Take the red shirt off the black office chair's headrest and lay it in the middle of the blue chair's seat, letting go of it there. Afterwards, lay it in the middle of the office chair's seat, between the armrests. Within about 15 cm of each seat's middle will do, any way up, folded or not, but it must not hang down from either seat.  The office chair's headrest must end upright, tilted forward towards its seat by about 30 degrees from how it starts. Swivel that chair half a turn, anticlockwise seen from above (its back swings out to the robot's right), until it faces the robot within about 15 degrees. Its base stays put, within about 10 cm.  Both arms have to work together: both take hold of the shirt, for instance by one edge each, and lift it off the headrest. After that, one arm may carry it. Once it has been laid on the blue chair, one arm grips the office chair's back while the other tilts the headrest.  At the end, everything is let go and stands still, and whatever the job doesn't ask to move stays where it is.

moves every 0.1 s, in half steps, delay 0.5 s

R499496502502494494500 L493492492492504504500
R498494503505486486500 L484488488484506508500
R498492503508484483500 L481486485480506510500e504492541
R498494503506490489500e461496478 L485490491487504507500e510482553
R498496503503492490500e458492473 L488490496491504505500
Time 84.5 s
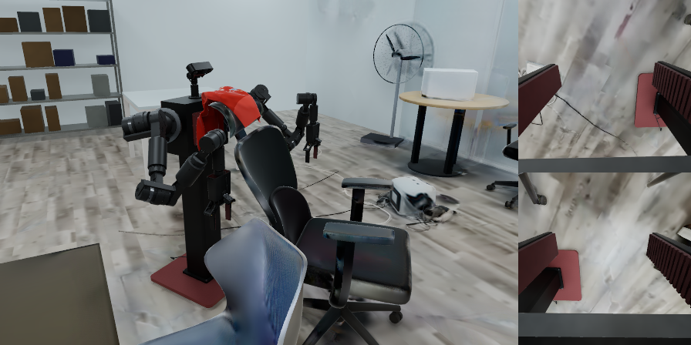C520 R464685590499600503446502416087e411653592 L575683784500600500444500417087e558655829

R496494502503486490500 L485488491488506506500
R498494503504486488500 L480486487485506506500e502490534
R499494504505488486500 L480484487487506507500e504486541
R499496502504492491500e465494483 L490490497494504505500
R500496503503494492500e464488478 L488492493494504505500
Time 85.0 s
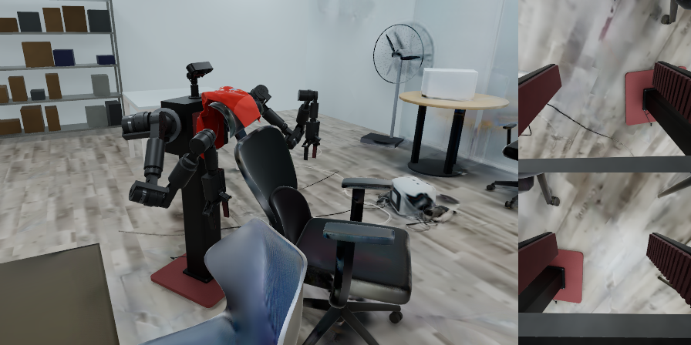C520 R463684591509599507454511412087e406654590 L572680781494599488440487421087e559653835

R498496503503490492500 L483488489491506505500
R499494504504490491500 L479484489491508505500e503492520
R501494506504490491500 L479484489491508505500e504488521
R501494506504490491500e470496490 L482486491492508504500
R501496506503492492500e470492487 L486490492493506502500
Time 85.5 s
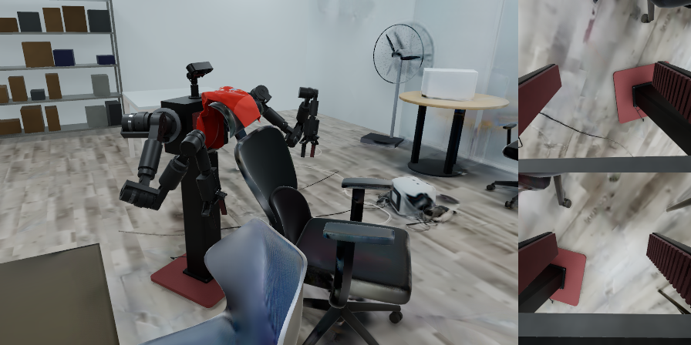C520 R462682592517598512464517408087e398655588 L568676778488597478436476427087e559651841

R499496502502492494500 L486488492495506504500
R501494506502492494500 L482486491495508504500
R502494507503492492500 L479484489495508504500e506492502
R502494507504492491500 L479484489495508504500e508490503
R502494507503492492500e478498496 L480486490495508504500
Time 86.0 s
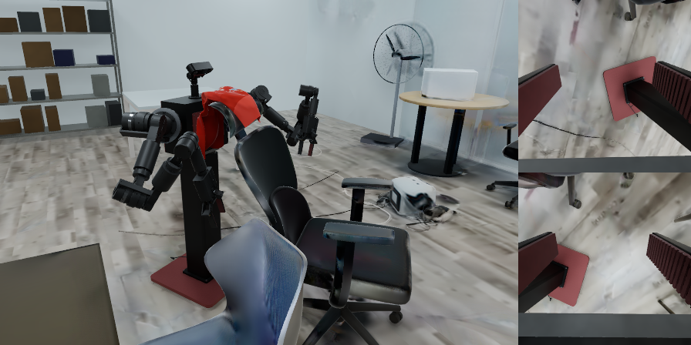C520 R462681593523596517474523406087e392655586 L563672775482594472432468434087e560650842

R502494507503492492500e478496493 L480486490495508504500
R499494504503492492500 L482486491496508502500
R501494506502494494500 L482486491498508503500
R503494510504494495500 L480484490498508503500
R504492511505492494500 L480484490497508500500
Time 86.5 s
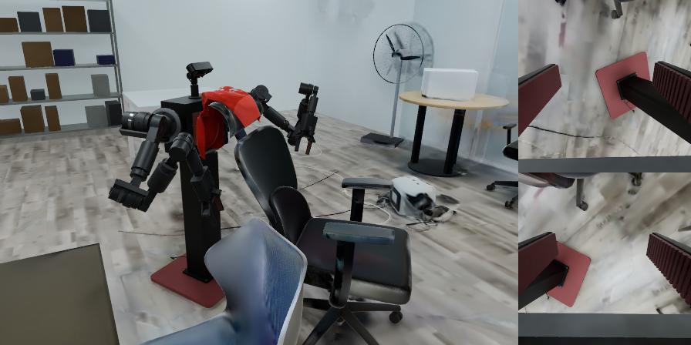C520 R462680595528594521483526405087e388655586 L558668772477592468428462441087e561649842

R503492510503492492500 L480484490497508500500
R504492508503492492500 L480484490498508503500e511488496
R504494508503492492500e485498496 L477484490498508503500e510488497
R503492510502494494500e485496496 L479486491499508502500
R501494508502494497500 L483488492497508500500
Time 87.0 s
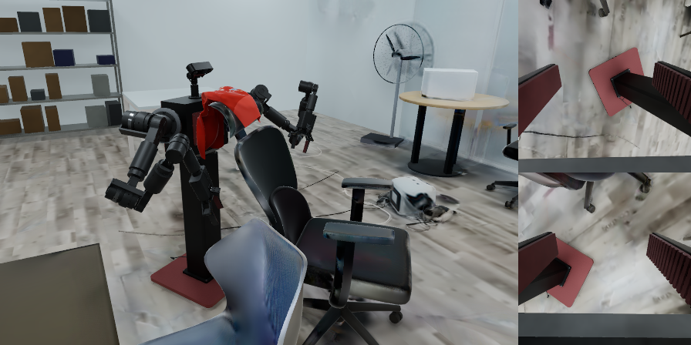C520 R462678596531592525490529405087e385655586 L553663769473590466425458449087e563647839

R504492511504492495500 L483486489497508500500
R506490512503492492500 L480484490499508502500
R505488514503492492500 L479484491499508502500
R505488514504492495500 L480486490497506500500
R505488514504492495500 L480484490497506500500
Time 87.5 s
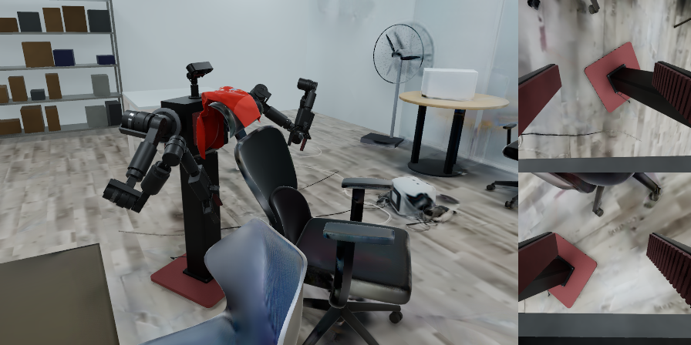C520 R463677599534589530498532405087e383656586 L548659766469589467421457456087e566645836

R505488514503492492500e491496496 L477484490499508502500
R503488515503492492500e488496496 L479484489499508502500
R503490512504494495500 L482486491497508500500e510486493
R505466536506484489500 L457466480496516499500e518472471
R507444563509472485500 L432444468496522499500
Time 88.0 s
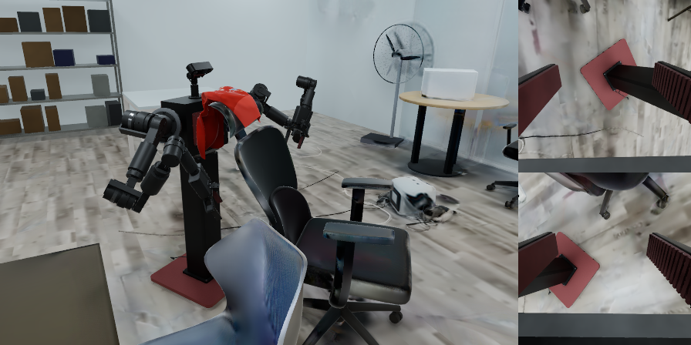C520 R463674602536587534506534406087e383656586 L543655764466588468419455462087e568642832

R504426574511466483500 L422434460491526498500
R498416574509466482500 L422434460490526497500
R492408570507466480500 L420432459488524496500
R486406565507466480500 L420432459486524495500
R481406558507468480500 L420432459485522493500
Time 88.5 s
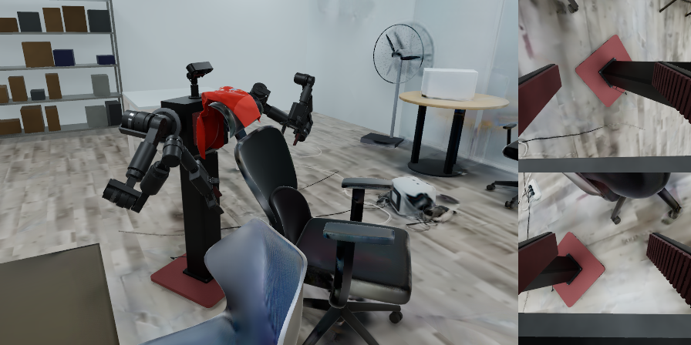C520 R464669609538583542519537409087e384655586 L535648760463588469415454472087e571637825

R476406555506468479500 L419434458485520493500
R472408546504466478500e534458476 L419434458483518492500
R470410542504466478500e529454475 L420432459482518491500
R468412538506468479500 L420432459479516489500
R468412536504468478500 L419432458479516489500
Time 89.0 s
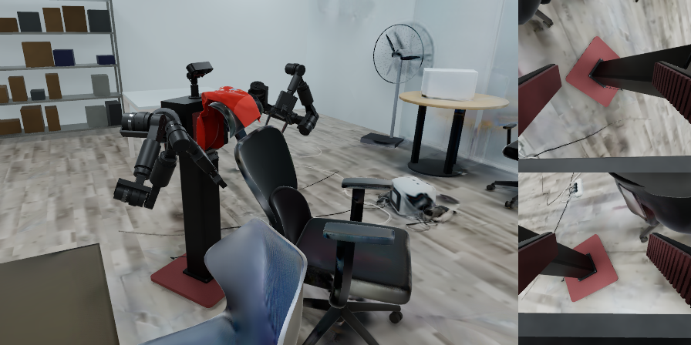C520 R462647627535573559550539423087e396651583 L515630749459586469411455496087e575622804

R466414532504468478500 L419432458477516487500
R464414530504468478500 L419432458476514489500
R462416529504468478500 L419432458473512487500
R464418528503468477500 L420434456474510485500
R463420525503468477500 L419434458472510484500
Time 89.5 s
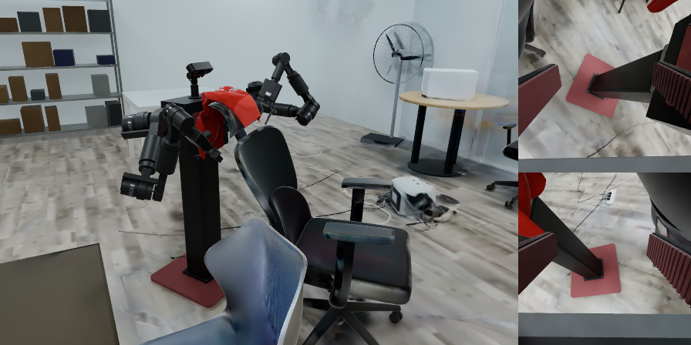C520 R453624638528564571576530443087e405641579 L494613739460584462408464516087e572603783

R462420524504468478500 L419432458471510482500
R460422522504468478500 L419432458469510481500
R459422521503468477500e554444509 L420434456469510481500
R476454512503482487500e540464510 L453462476482506491500
R494482505501494496500 L484490495
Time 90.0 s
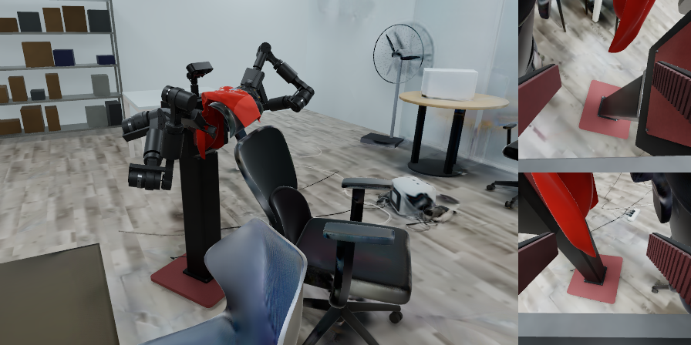C520 R444604646518557580594515468087e415629576 L474595728465578448408481533087e560581768

R500496500
hold
hold
hold
hold
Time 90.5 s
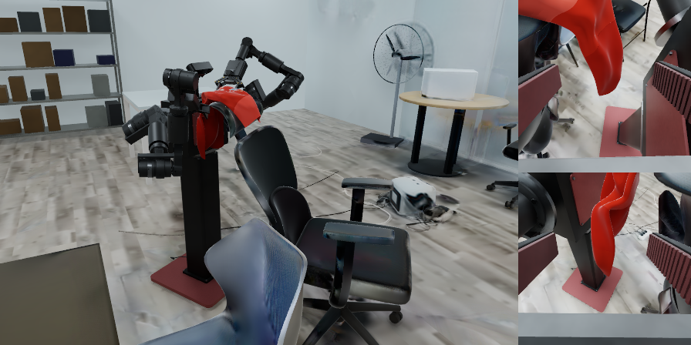C520 R436588650508554584600500490087e423618576 L457581719470568434409500542087e547564761

hold
R500506510 L496510492
R501512521 L492518484
R502516524 L492522481
R502516524e520520520 L492522481
R502516524501500498500e523522523 L492522481
R500514523 L494520485
R501514521 L492520484
R502514524 L491520483
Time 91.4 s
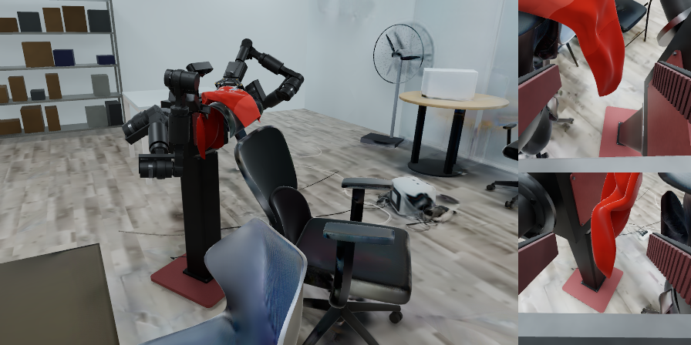C520 R436590652508554584600500491087e424619577 L457583717470569434409500541087e547566760

R503516525 L492520481
R503516525e519516522 L492520481
R502516524e522516524 L492522481e487522485
R501512521 L492520484e487520485
R501514521 L489520484
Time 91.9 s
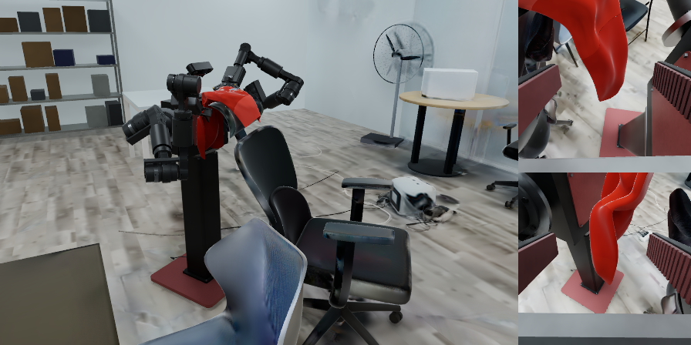C520 R436594658508553584600500491087e427623581 L455588713470569434409500541087e546570758

R502514524 L491520483
R503516525 L492520481
R503516525e542516544 L492520481
R503514522500498503500e632496639 L490522480
R501506518501498496500e651468671 L494514488
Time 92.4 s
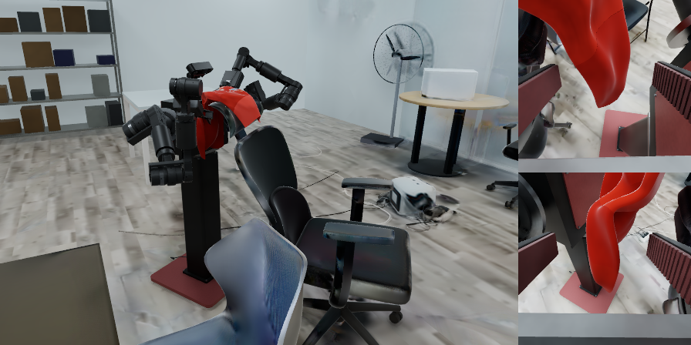C520 R437597664508553584600499491087e431627585 L453593708470569434409500541087e545575755

R502498517503492492500 L496510492e489514489
R502496514503492492500e561460595 L496506495e489510491
R499500504e534472554 L496504499
R499496504
hold
